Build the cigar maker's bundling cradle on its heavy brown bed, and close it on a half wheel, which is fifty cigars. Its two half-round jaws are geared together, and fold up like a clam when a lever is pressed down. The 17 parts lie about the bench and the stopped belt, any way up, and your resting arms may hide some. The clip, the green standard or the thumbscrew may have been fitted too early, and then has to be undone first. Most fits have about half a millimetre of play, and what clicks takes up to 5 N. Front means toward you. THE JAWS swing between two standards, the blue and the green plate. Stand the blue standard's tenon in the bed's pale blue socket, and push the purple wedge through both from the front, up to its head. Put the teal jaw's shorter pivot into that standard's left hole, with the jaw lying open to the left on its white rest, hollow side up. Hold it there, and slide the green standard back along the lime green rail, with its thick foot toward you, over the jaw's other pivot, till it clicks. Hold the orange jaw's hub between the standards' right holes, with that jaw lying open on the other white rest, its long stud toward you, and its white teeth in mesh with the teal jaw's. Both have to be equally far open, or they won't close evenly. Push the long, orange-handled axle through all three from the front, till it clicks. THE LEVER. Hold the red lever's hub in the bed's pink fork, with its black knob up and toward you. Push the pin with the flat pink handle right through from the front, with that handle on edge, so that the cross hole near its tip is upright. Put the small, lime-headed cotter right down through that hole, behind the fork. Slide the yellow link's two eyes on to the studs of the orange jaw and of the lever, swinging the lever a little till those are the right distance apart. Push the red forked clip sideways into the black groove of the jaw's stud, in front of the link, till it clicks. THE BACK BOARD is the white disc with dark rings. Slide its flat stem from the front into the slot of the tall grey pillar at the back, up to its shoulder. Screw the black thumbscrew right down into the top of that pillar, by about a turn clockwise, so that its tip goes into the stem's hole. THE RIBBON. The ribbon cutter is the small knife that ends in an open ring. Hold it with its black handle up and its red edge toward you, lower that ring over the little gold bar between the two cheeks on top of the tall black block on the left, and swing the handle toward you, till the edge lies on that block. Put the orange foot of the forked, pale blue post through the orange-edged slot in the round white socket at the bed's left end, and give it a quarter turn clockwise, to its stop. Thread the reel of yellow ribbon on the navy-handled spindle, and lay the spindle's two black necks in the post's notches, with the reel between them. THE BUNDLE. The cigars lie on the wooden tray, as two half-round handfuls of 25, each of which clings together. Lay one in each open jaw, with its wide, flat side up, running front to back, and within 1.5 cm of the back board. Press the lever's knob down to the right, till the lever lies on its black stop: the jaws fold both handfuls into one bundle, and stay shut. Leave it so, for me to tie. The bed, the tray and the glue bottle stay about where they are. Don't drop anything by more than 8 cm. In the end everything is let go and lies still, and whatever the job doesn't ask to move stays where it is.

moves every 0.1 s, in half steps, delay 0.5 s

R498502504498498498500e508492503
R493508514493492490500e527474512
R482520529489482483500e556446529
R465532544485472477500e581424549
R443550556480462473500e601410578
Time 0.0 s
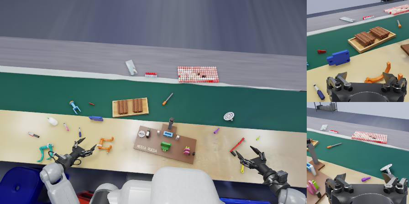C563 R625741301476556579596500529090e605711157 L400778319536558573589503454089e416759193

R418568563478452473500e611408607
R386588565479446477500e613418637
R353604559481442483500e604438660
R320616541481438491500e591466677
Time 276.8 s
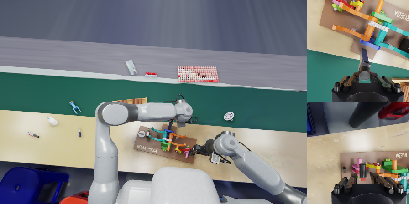C563 R561767298475597506407474525033e646692230 L531763350498598522401501485025e455654315

L502502500500500498521
L500502500500500500518
L500498500500500500506
hold
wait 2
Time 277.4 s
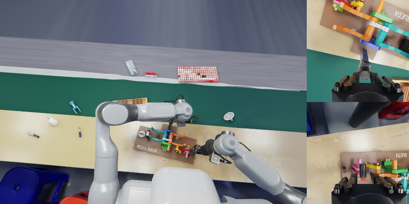C563 R561767298475597506407474525033e646692230 L531763350498598521401501484033e455654316

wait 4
L502500500500518500500
L502500500500534500500
L498500498500538500500e463522510
L496502498500538500500e457532513
L500506494498538500500
L502504494500538500500
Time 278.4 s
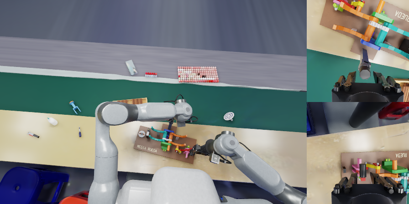C563 R561767298475597506407474525033e646692230 L531763351499598521401502487045e454655316

L500502496500538500500
L498502496500538500500e464528508
L498502498500538500500e464532508
L502504494498538500500
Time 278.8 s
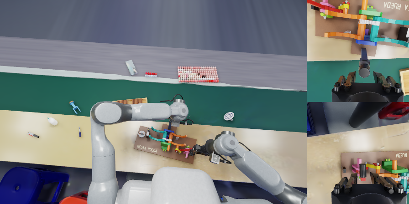C563 R561767298475597506407474525033e646692230 L530763351505598522401502514045e448658317

L502502496498538500500
L500502498500538500500
L498504498500538500500
L500504494498538500500
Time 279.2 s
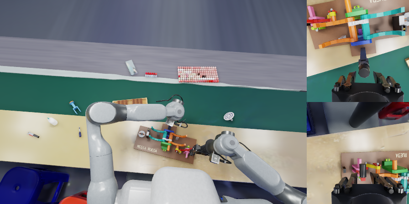C563 R561767298475597506407474525033e646692230 L530763352510597520409501541045e442660317

L500502496498538500500e549388457
L489496511504538504500e553394455
L485500511504536504500
L488502507502536504500
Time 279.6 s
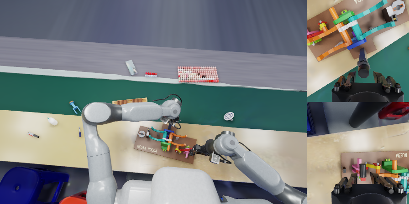C563 R561767298475597506407474525033e646692230 L530763352515597516424501565045e438662317

L494502502500538502500e515482489
L496500506500538502500
L494502506500536502500
L498502504500536500500e518488493
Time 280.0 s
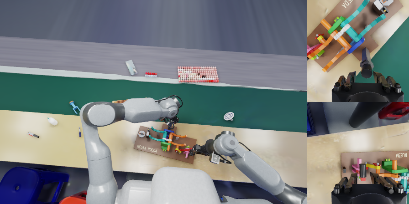C563 R561767298475597506407474525033e646692230 L532763350520597511446502584045e443649312

L498504502500538500500e523482491
L494500506502538502500
L496500506500536500500
L498500504500536500500
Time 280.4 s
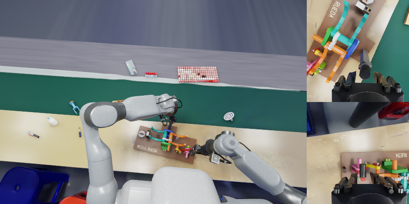C563 R561767298475597506407474525033e646692230 L531763351521598505472501596045e446645310

L498502504502538500500
L498504504500538500500e493526516
L496504504500538502500e485536521
L504502504500536498500
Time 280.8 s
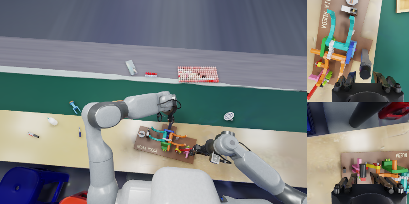C563 R561767298475597506407474525033e646692230 L531763351522598498500502600045e448644310

L506500500500538498500
L502500502500538500500
L500502504500538502500e495536518
L498502504500538500500e487544523
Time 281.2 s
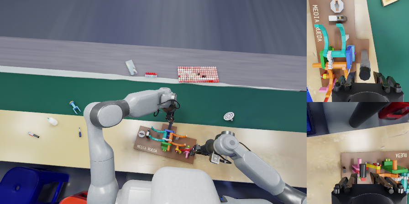C563 R561767298475597506407474525033e646692230 L530763351520598494525501597045e449645311

L506502500498536496500
L504500502500536498500
L502500504502538500500
L502502502500538500500e505536516
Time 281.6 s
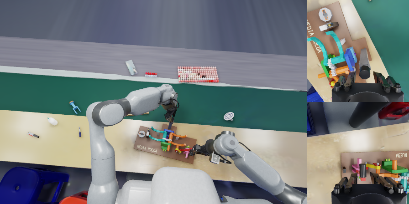C563 R561767298475597506407474525033e646692230 L531763351517598487554501584045e450650313

L502502502500538500500e503540518
L506502500500538498500
L504500502500538500500
L504500502500538500500
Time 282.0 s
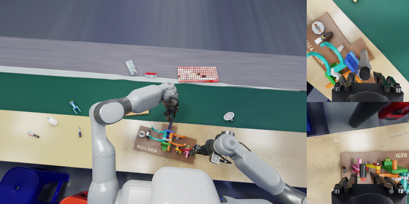C563 R561767298475597506407474525033e646692230 L531763351514598483575501566045e450656316

L502502504500538500500
L502500502500538500500e513528509
L502502500500522500500e504524508
L506502500
